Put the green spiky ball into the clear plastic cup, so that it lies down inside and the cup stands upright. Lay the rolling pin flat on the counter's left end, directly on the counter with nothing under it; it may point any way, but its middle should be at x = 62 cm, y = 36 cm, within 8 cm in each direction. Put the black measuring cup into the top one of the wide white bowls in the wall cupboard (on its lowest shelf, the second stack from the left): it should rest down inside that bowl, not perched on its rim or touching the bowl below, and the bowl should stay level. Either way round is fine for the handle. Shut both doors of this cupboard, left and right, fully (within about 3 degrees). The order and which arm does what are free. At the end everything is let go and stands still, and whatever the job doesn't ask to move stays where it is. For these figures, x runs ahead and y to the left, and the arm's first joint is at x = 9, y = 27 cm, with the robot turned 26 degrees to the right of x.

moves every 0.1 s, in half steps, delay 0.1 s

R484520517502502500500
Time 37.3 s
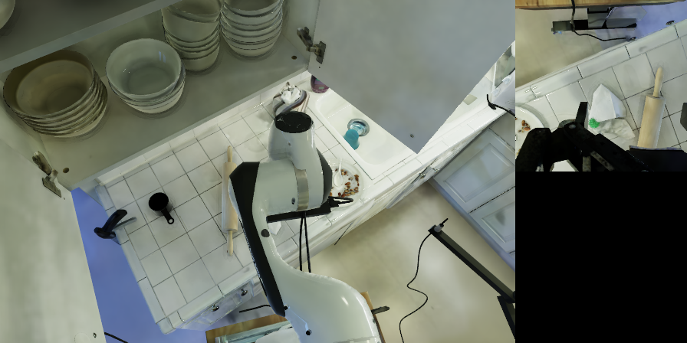C563 R513709323498599485402496483084e532649217

R469542532506502499500
R447572557510504500500
R437584567513506499500
R432590572512506500500
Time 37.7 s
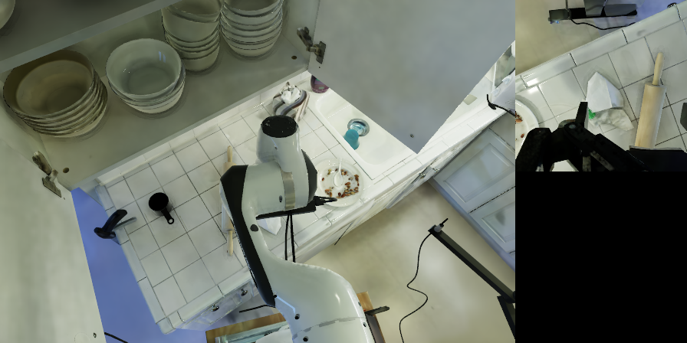C563 R504722333498600492401497485084e530647222

R430592571513506499500
R432590572514506501500
R432588572515506499500
R434590570512506500500
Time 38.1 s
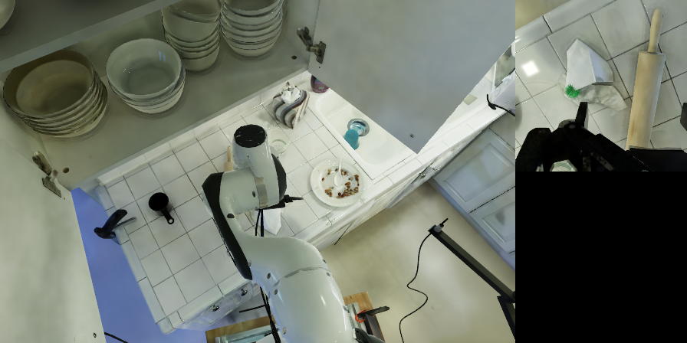C563 R490741348498600501401499489084e525645237

R434592570511506498500
R439596569511504498500
R439598567511504498500
R449596557508504500500
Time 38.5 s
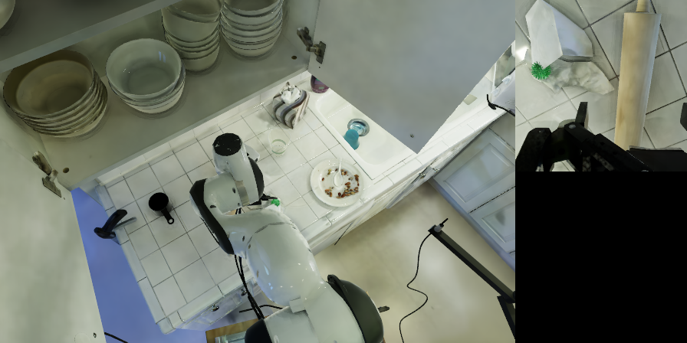C563 R477761361499600508400500493084e519646255

R457592550
R473564533
R483540521
R494510507
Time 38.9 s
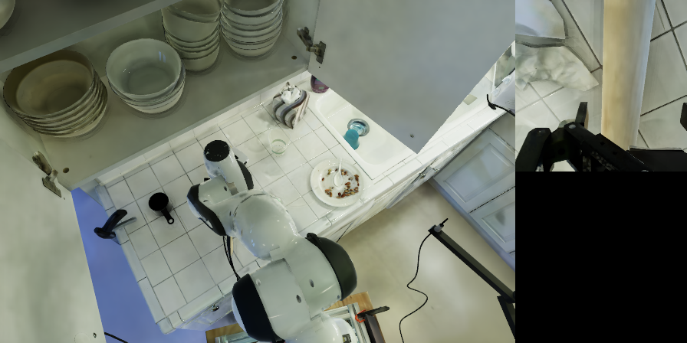C563 R471776369499600510400500494084e514650270

hold
hold
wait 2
R501532504
R503562507500502500500
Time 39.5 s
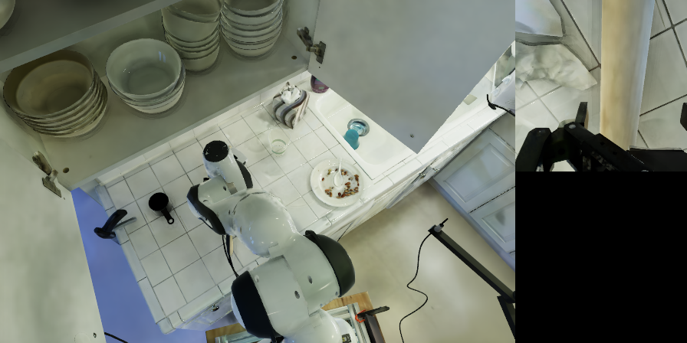C563 R470778369500599510400500494084e513652273

R502590511
R500590512
R498564510
R498544510
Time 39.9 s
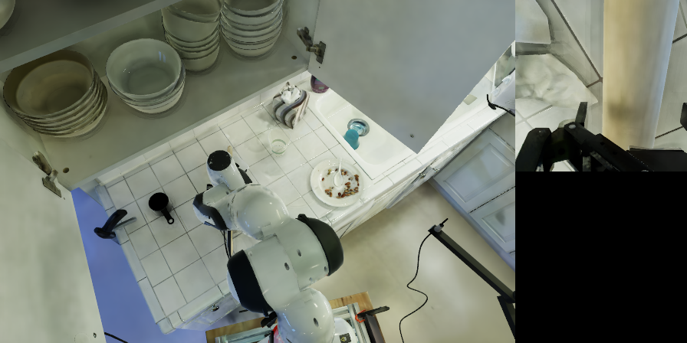C563 R470796370500600510400500494084e511656282

R501516506
hold
hold
hold
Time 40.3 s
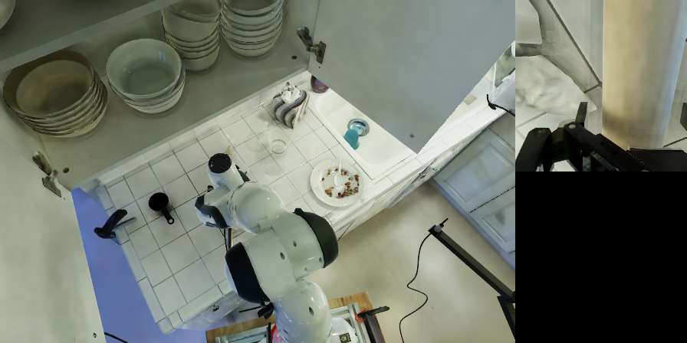C563 R470798371500599510400500494084e510658285

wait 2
R500498498500502500460
R500498498500502500460
R500500498500500500460
R500500500500500500460
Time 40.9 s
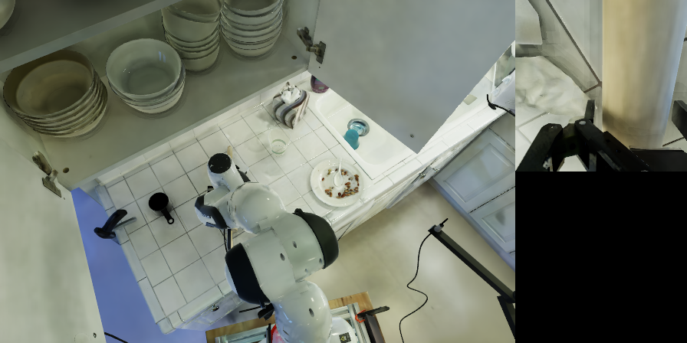C563 R470797371500599510400500495062e510658285

R500500500500500500460
R500500500500500500460
R498472500500500500460
R498446498500500500460
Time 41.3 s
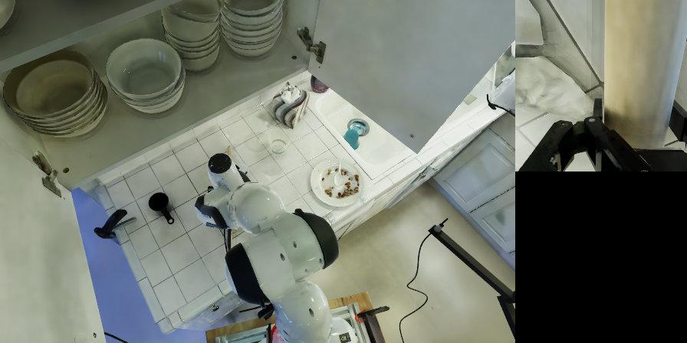C563 R471797371500599510400500495059e510656282

R472426470
R447430438
R423464410
R421486406
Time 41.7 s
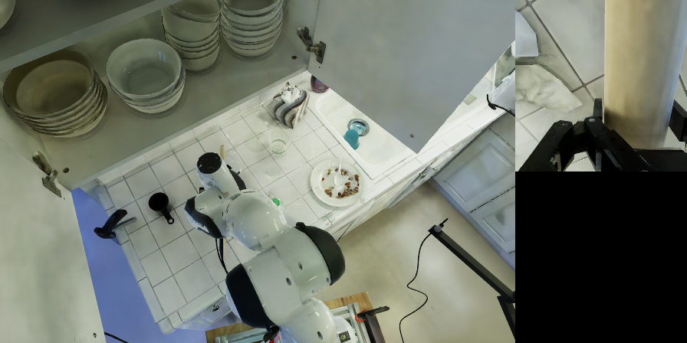C563 R461785360500599510400500495059e511652273

R423500408
R421496410
R421492410
R423494410
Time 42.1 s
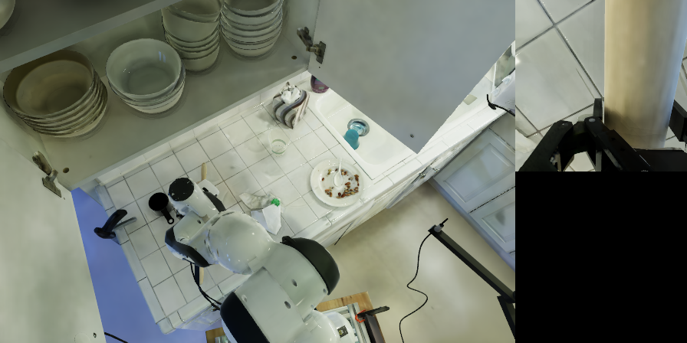C563 R444785340500600510400500495059e508650267

R441522431
R458548455
R482558488
R493546503
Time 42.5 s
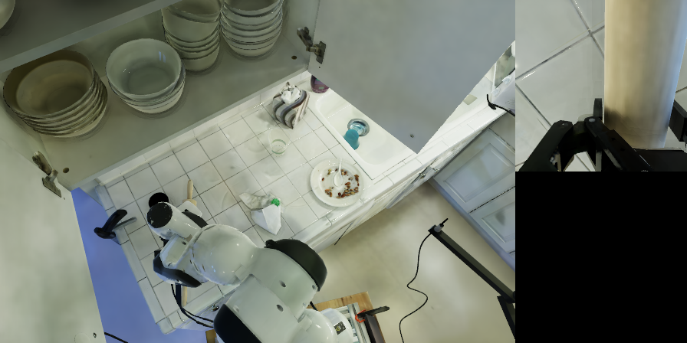C563 R435794328500600509400501495059e504651267

R498520510
R497510505
R495504503
R497500504
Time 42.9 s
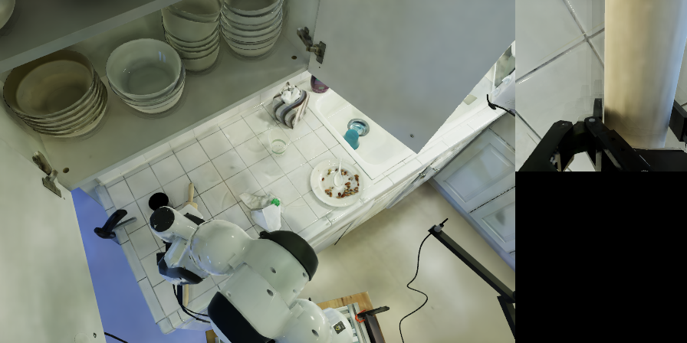C563 R435797329500599510400501495059e502653270

R497500504
R497500504
R497500504
R497500504
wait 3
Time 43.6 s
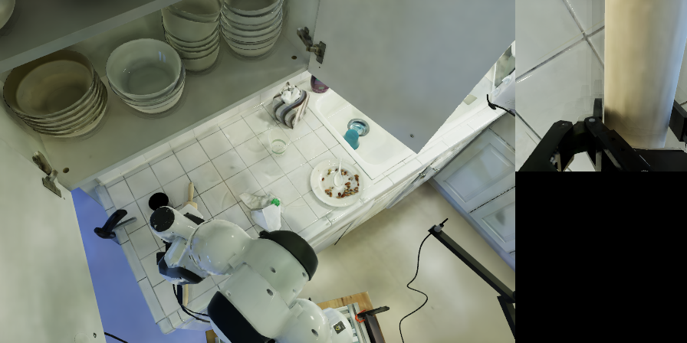C563 R435797329500599510400500495059e502653271

hold
R498500500500500500525
R498500500500500500525
R500468500500500500525
R502438498500500500518
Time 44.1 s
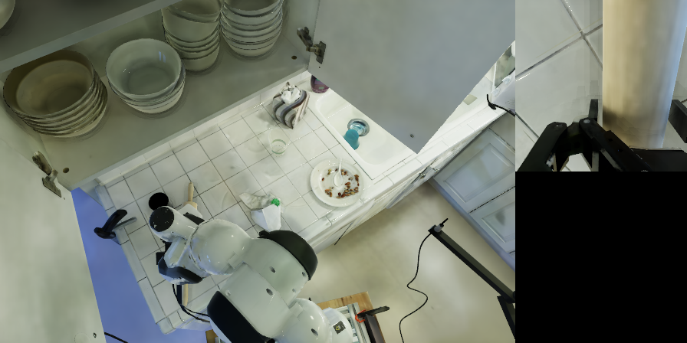C563 R434796330499599511400500495074e504652268

R515394499498500500509
R525376499
R569406522494500499500
R604446540492502498500
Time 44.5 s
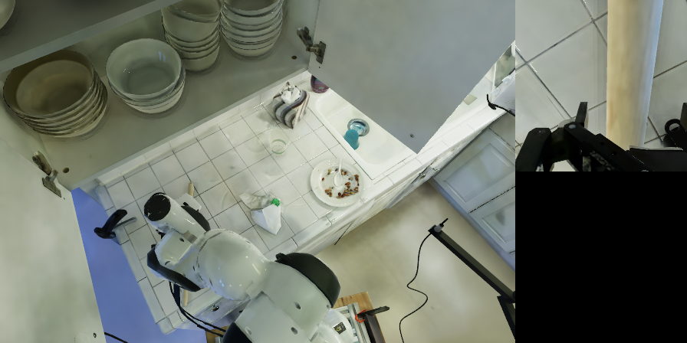C563 R439773332500599510400500496084e511647257

R628484555490502500500
R624486552489502502500
R619482547489502502500
R622482550492502500500
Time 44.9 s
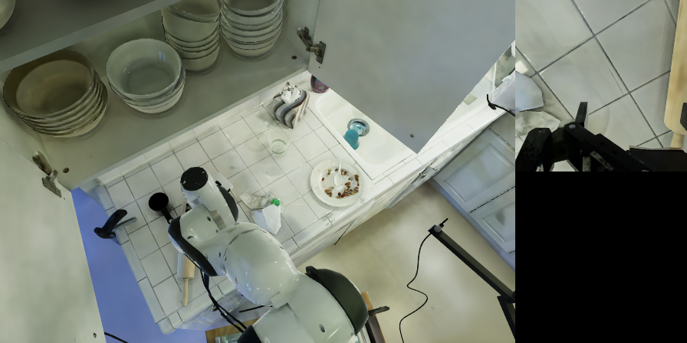C563 R466770345500600504400500498084e518646253

R620484549492502500500
R619484549490502500500
R620490551490502500500
R617498555492502500500
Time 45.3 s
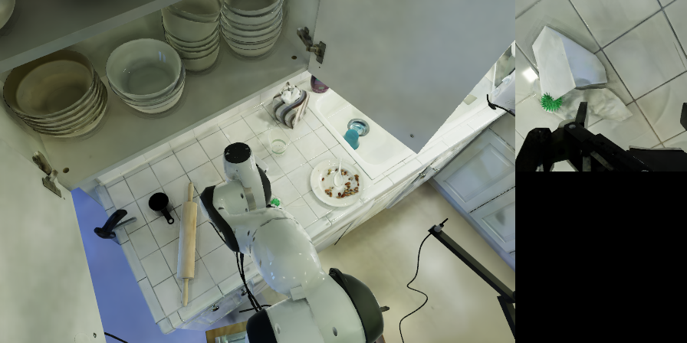C563 R492767356500600498400500501084e521646256

R608514551494500501500
R599522545494500501500
R566526528
R539524518
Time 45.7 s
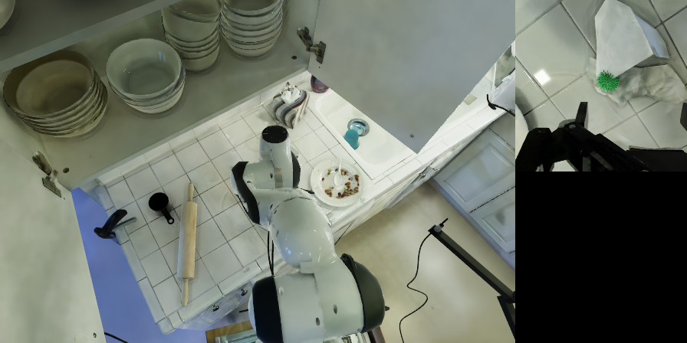C563 R514771366501600495400501502084e523647264

R507512504
hold
R497498495
R497498495
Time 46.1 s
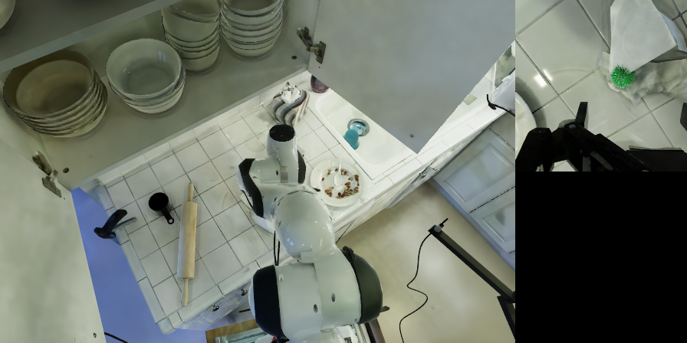C563 R515772367501600495400501502084e523648267

R497498495
R497498495
hold
hold
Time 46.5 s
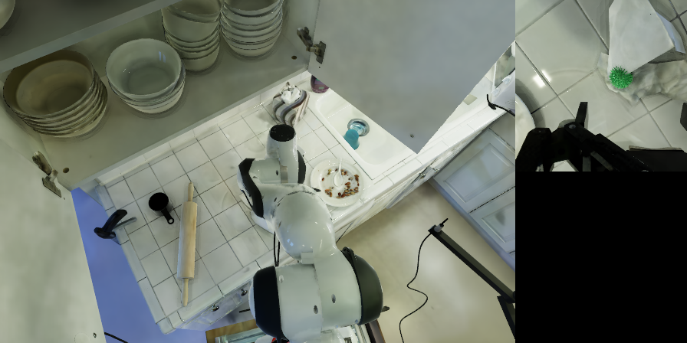C563 R514772367500600495400500502084e523648266

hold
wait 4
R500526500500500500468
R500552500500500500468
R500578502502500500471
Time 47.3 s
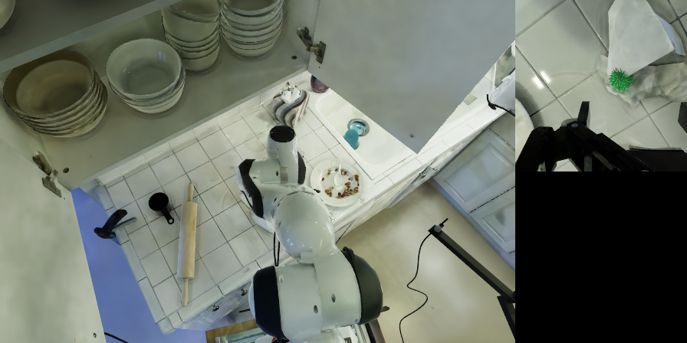C563 R515777366500600494400500502071e522649269

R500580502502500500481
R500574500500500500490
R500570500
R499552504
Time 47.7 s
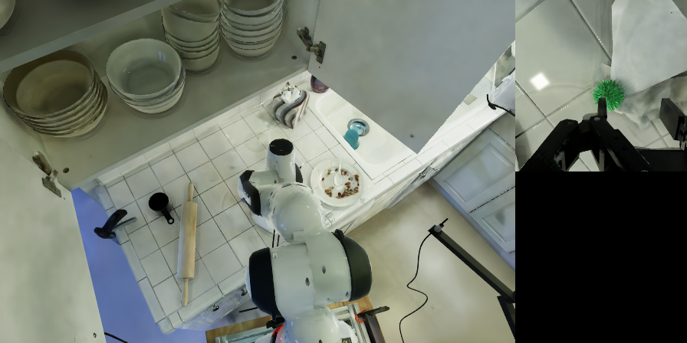C563 R515793365500600494400500502052e521652277

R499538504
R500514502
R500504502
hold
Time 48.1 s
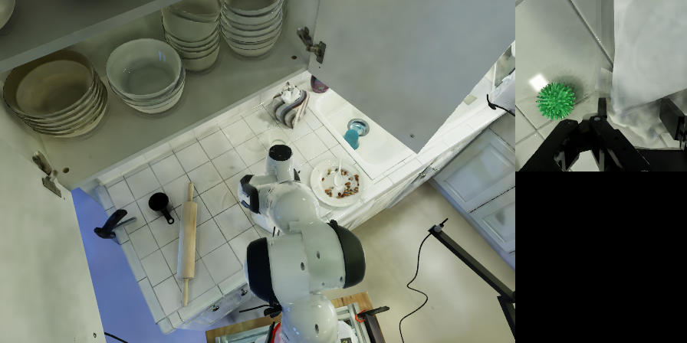C563 R515797365500600494400500502052e520654280

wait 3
R500470500502500500506
R502438500502500500506
R530426492504504499505
R560440486507508497500
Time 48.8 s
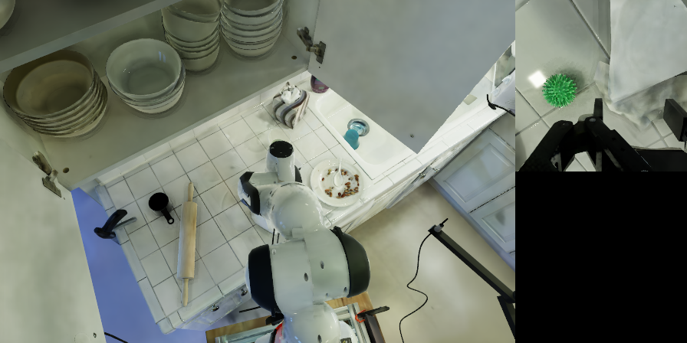C563 R516786366499600496400499503058e522651275

R587486483513510499500
R589510484515510499500
R557550489511506498500
R521570498
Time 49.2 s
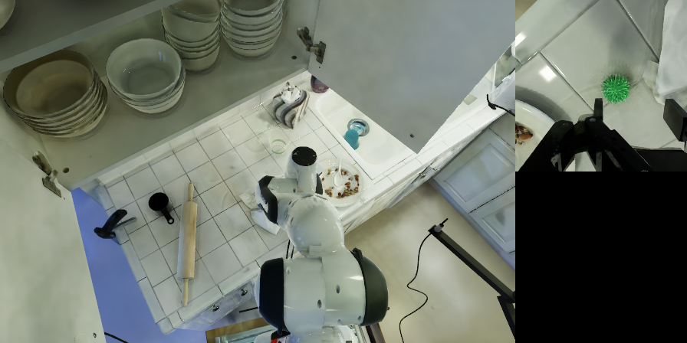C563 R533787362501600505400500510058e525649270

R496566509
R500546508
R501514504
hold
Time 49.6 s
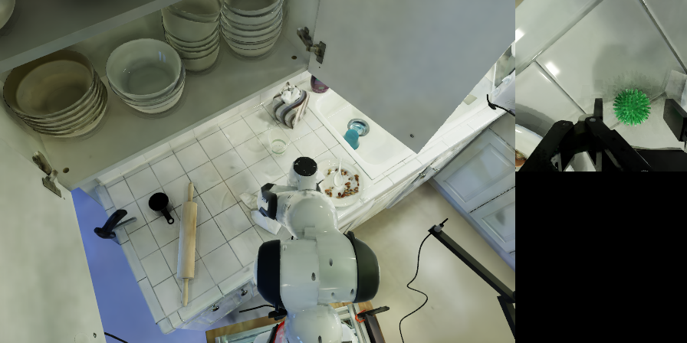C563 R532797363501600505400500510058e524652277

hold
hold
R500500500500502500460
R500500500500502500460
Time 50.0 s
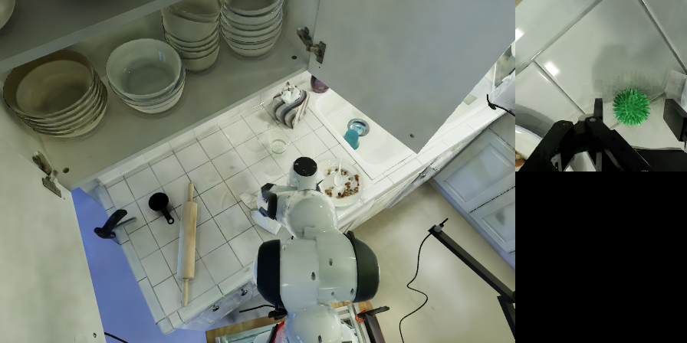C563 R532797363501600505400500510055e524652277

R500500500500500500460
R500500500500500500460
R500500500500500500465
R500500500500500500472
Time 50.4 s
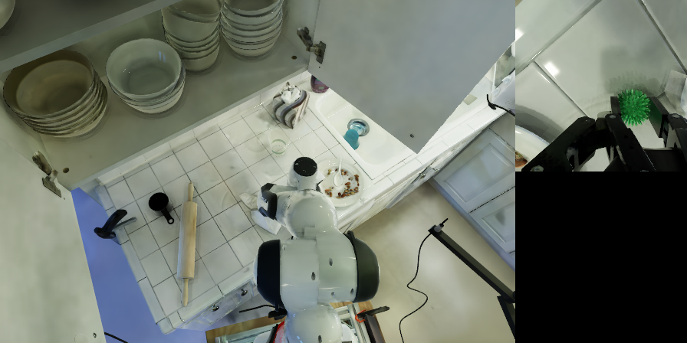C563 R532797363501600505400500510029e524652276

R499470506500500500472
R498442512500500500472
R493410533504498501490
R490402549508498500490
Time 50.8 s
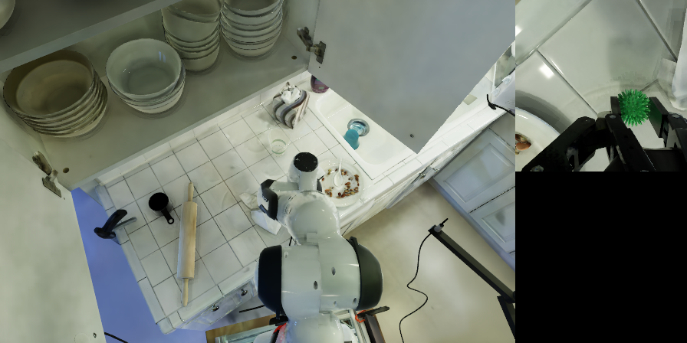C563 R532787367500600507400499509029e525650273

R482418578517494497490
R478430596523492497490
R475444611527490499490
R476450616527490499490
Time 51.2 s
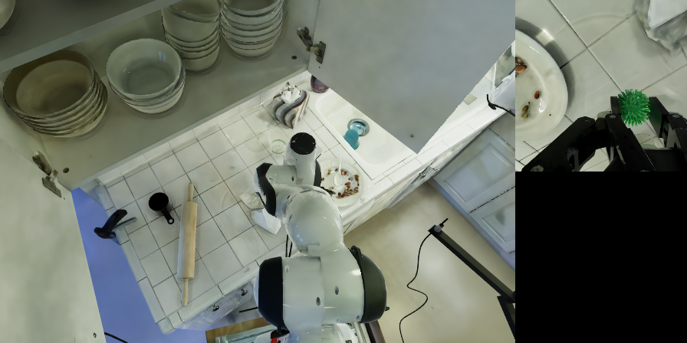C563 R527771386501597523400500504029e524650271

R473464623525490499490
R470476626525492499490
R471494621520492500490
R475504609516494499490
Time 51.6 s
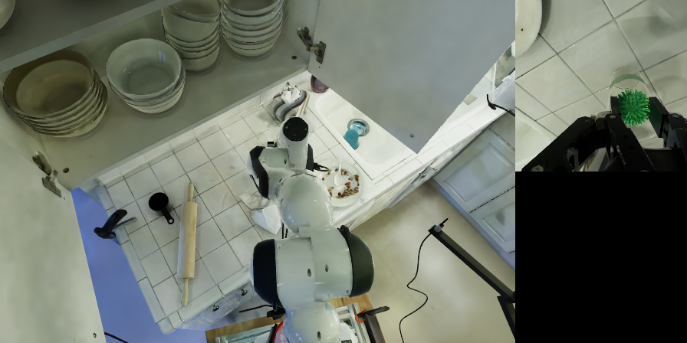C563 R522765412499592540400500497029e522654281

R482506576510496500490
R488504551508496502490
R496500520
R501498506
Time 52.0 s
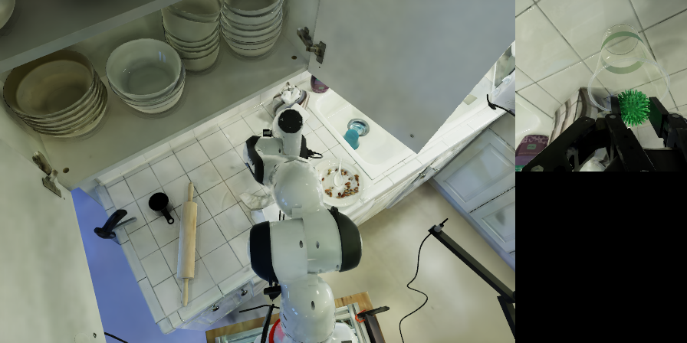C563 R519767423498589546400500495029e521660290

hold
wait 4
R497522505490500498490
R496546509480500498490
R498560520472502498490
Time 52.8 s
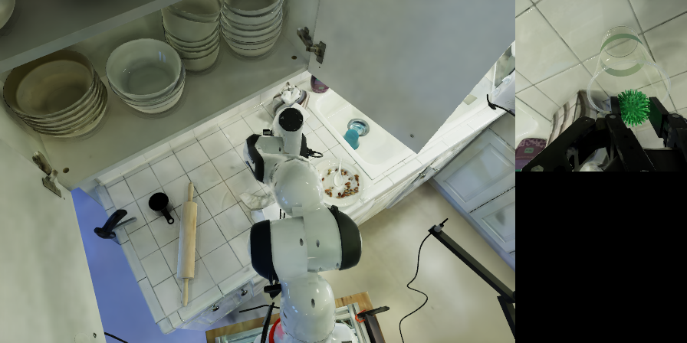C563 R518771423498592539400500494029e521662293

R500556518472502498490
R501540513472500496490
R501528506474500497490
R503520505480500498490
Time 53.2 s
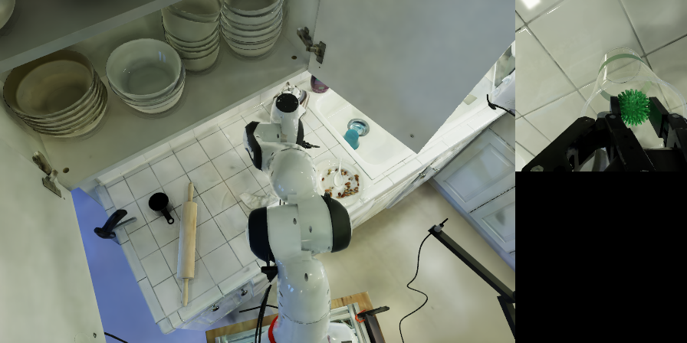C563 R518781425499598519400500495029e520670302

R503514505486500499490
R504512503490500498490
R502510502490500498490
R501506504
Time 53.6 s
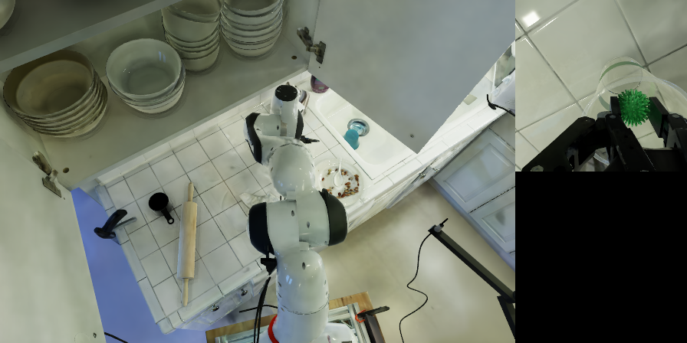C563 R518783425499599511400499494029e520675306

R504502503
hold
hold
hold
R502500500500500498515
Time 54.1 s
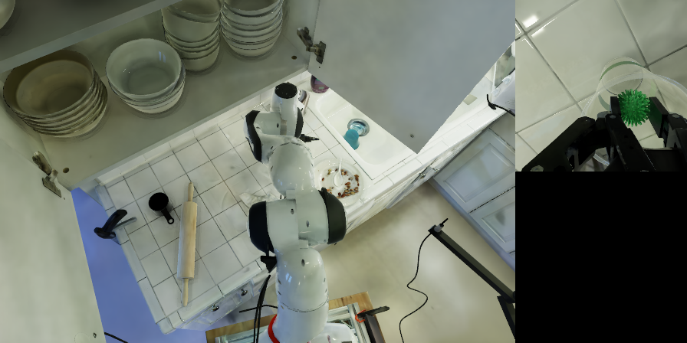C563 R518784426499600510400499494029e520676307

R500500500500500498515
R500500500500502500515
R500500500500502500508
R502486500514500501500
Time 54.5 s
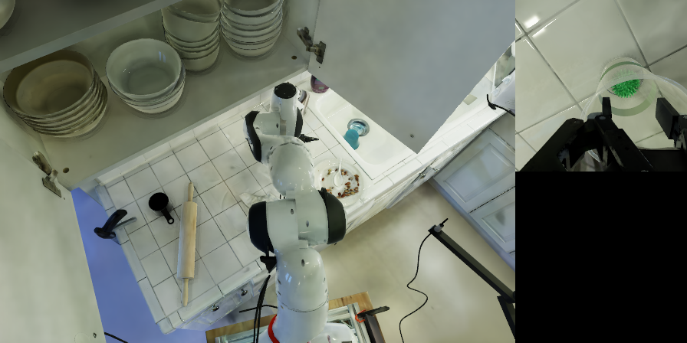C563 R518784426500600510400500495044e520674306

R500472500526500501500
R499450487536500501500
R497436483540500502500
R474432458536506501500
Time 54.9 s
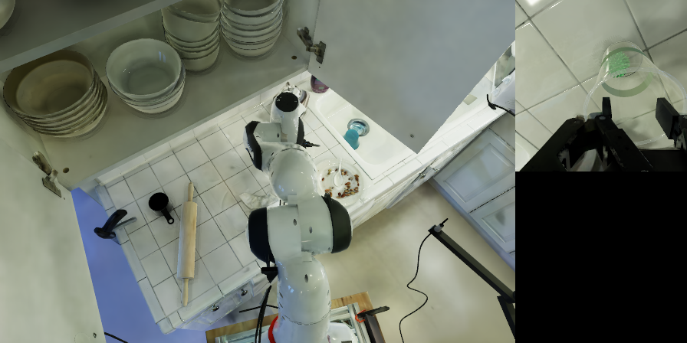C563 R518773426499594534400501495044e519665296

R451440431528510502500
R416476413512516500500
R409512408502522498500
R405530415498526498500
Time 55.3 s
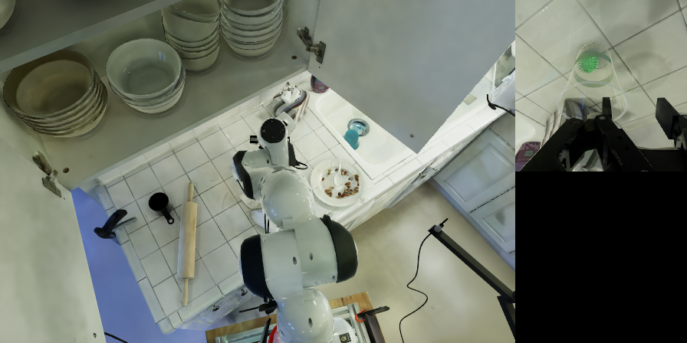C563 R503768409502590544400500506044e515655281

R400522420500526498500
R399512424500528498500
R396510431500530498500
R388510438500532498500
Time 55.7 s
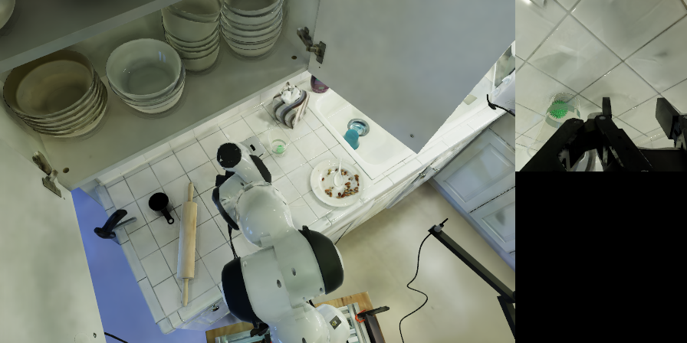C563 R480772392511590543403500526044e507653274

R387508444498536500500
R383506453500538498500
R378508456500538498500
R376508460500540498500
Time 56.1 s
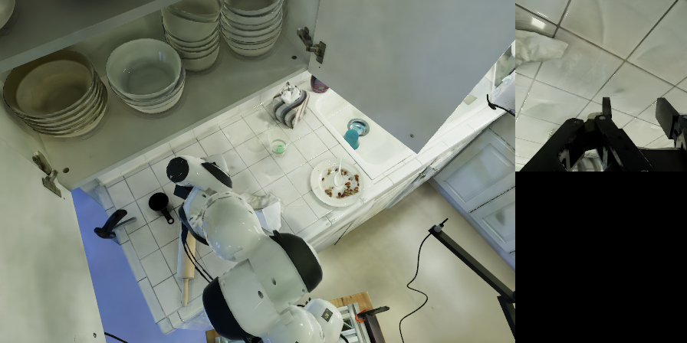C563 R455774380522590538414499550044e497656271

R375504464498540500500
R372502465498540498500
R373504463498542498500
R372504465498540498500
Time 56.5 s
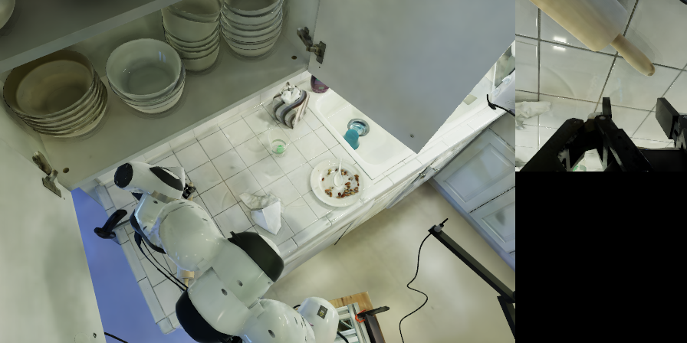C563 R429775371532590530432500574044e482665272

R370504467498538500500
R378506479498532500500
R384506488498526500500
R418506501500514500500
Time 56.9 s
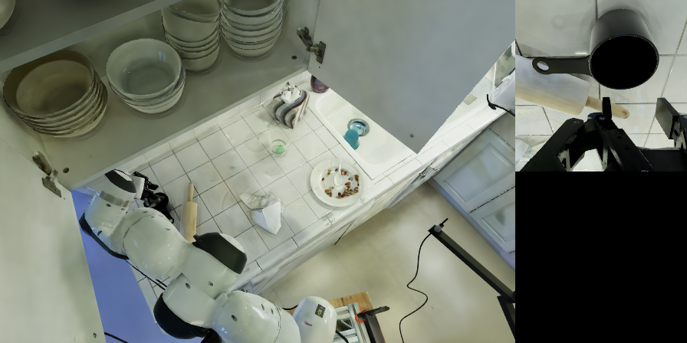C563 R403776366538590521451500587044e468680276

R447504509
R480500508
R494498501
hold
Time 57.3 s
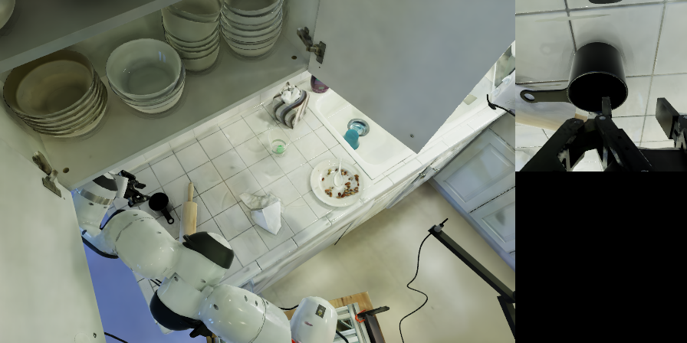C563 R397776367538590521453500588044e463690279

hold
hold
hold
R509522508498502500493
R521544517498504500493
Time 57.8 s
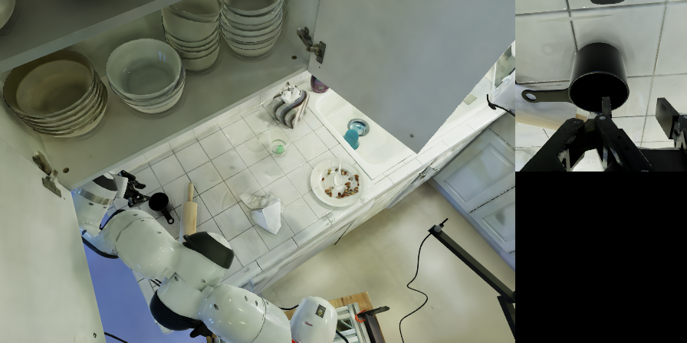C563 R397777367538590520453500588042e463690279

R526560522500504500495
R523560517
R515540507
R511530508
